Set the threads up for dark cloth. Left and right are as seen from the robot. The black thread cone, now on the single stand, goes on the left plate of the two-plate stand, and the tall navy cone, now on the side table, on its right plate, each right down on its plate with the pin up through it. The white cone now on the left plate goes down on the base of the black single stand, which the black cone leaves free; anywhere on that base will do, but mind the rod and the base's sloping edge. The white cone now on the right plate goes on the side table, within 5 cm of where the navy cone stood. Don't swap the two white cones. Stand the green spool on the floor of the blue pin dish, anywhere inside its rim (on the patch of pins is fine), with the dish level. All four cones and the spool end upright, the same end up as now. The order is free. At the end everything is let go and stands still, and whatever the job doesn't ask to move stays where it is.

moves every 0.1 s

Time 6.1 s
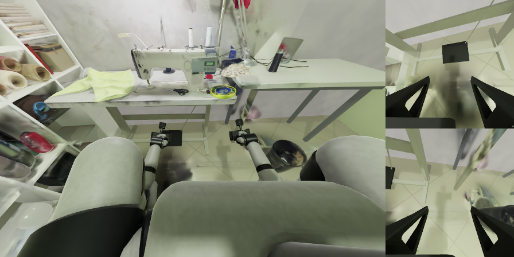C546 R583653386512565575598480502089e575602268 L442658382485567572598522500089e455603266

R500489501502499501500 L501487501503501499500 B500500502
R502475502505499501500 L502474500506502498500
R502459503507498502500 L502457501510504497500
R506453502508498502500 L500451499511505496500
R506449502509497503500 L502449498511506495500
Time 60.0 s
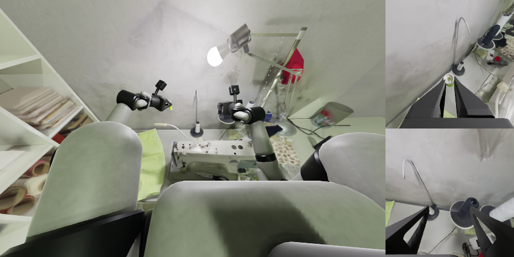C546 R548596387482540590598500519086e576606271 L467595385555555563575500434017e428581270

B485487500
B485487500
B485487500
B485488500
B485488500
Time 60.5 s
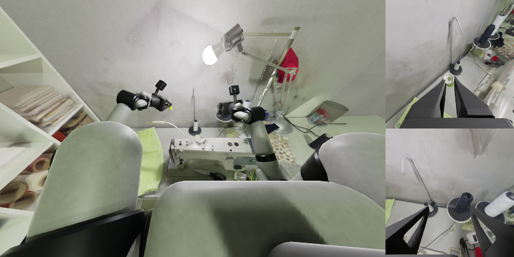C546 R547593390484540590599500517086e573603273 L467592390556555562574500432017e425578276

B485488499
B485488499
B485487500
B485487500
B485487500
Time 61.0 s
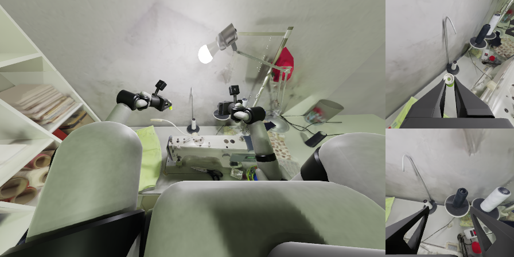C546 R550592388485540590599500517086e575602271 L469591388556555561573500432017e427577275

B485487500
B489486500
B493484499
B496482500
B498481500
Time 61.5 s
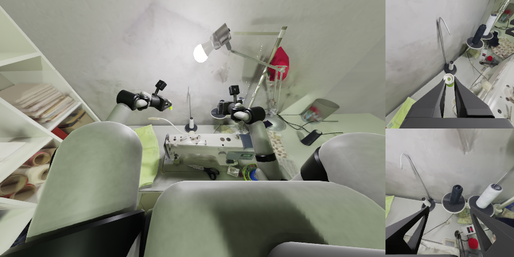C546 R549590391484540590598500518086e575600275 L468589391556555562574500433017e428575277

B499481500
B499481500
B499481500
B499481500
B499480500
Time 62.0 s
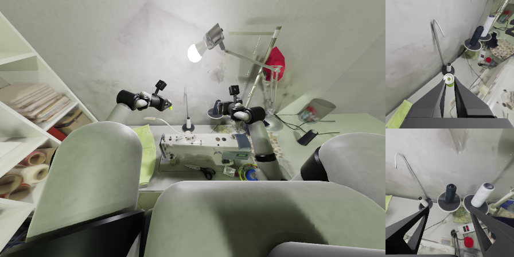C546 R550591392484540590598500518086e577600276 L469589391556555562574500433017e429575277

B499480500
B500480500
B500480500
B500481500
B500481500
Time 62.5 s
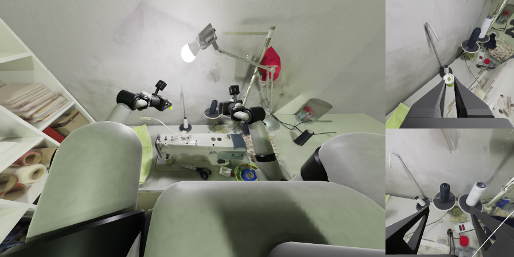C546 R545589389484540590598500518086e572598273 L465587389556555562574500433017e424573275

B500481500
B500481500
B500481500
B500480500
B500480500
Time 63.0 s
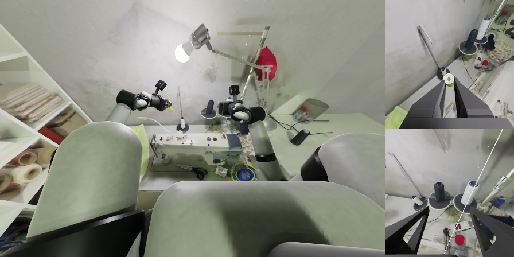C546 R547592388484540590598500518086e574602271 L467591387556555562574500433017e426577273

B500480499
B501480500
B501481500
B501481500
B501481500
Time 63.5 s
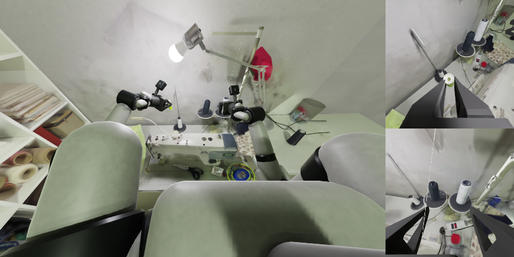C547 R546593386485540590599500517086e572602270 L466591386556555561574500432017e424577273

B501481500
B501480500
B501480500
B501480500
B501480500
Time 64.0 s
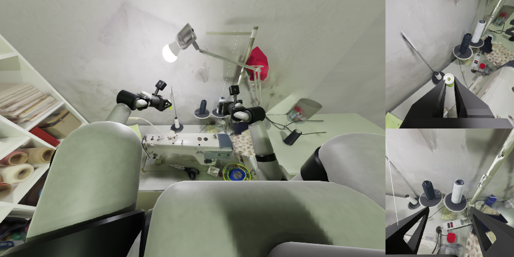C545 R549591389484540590599500517086e575600272 L468590389556555562574500432017e427576275

B501481500
B501481500
B501481500
B501481500
B501480500
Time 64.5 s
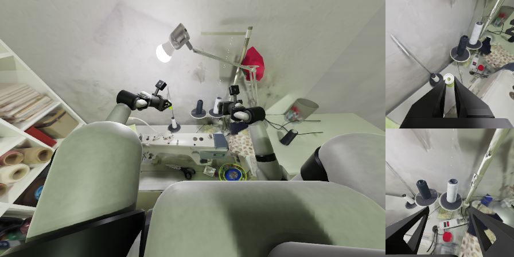C545 R550591390485540590599500517086e575600273 L469589390556555561573500432017e427575277

B501480500
B501480500
B501480500
B501481500
B501481500
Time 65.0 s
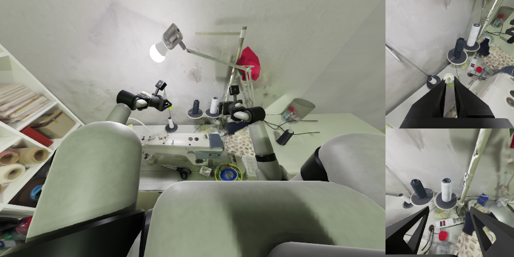C546 R548595390484540590598500518086e575604274 L468593390556555562574500433017e427579276

B501481500
B501481500
B501480500
B501480500
B501480500
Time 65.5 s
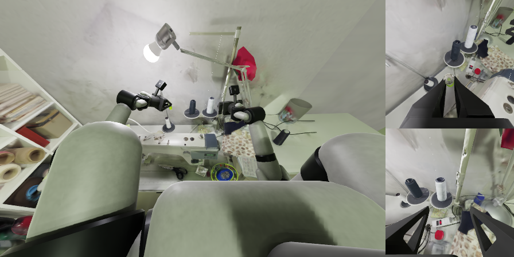C545 R548589391483540590598500519086e575598275 L467588389555555562575500434017e428573275

B501480500
B500481500
B500481500
B501481500
B501481500
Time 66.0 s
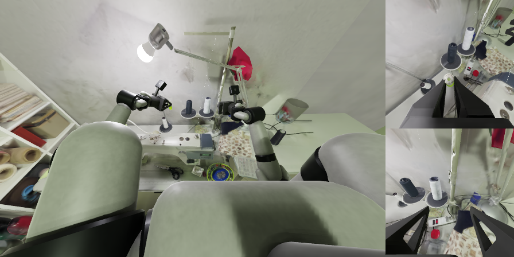C546 R549591389485540590599500516086e574601272 L469590390557555561573500432017e426576277

B501480500
B501480500
B501480500
B501480500
B501481500
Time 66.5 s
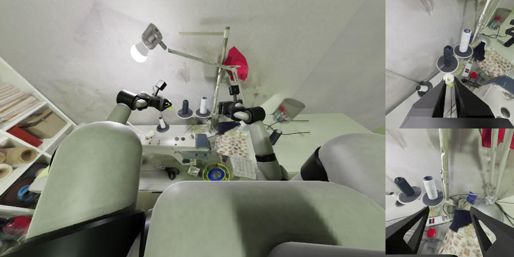C546 R548588389484540590598500518086e574597273 L467587389556555562574500433017e426572275

B501481500
B501481500
B501481500
B501480500
B501485500
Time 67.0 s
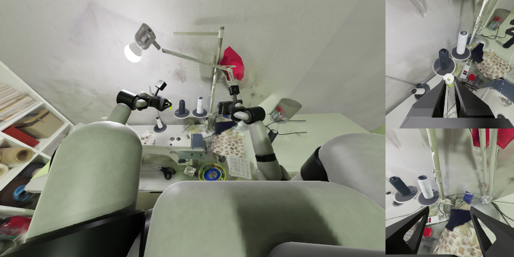C546 R550593387484540590599500517086e576602271 L470591388556555561574500432017e428577274

B501490500
hold
hold
hold
hold
R506502498500501500500 L512502495
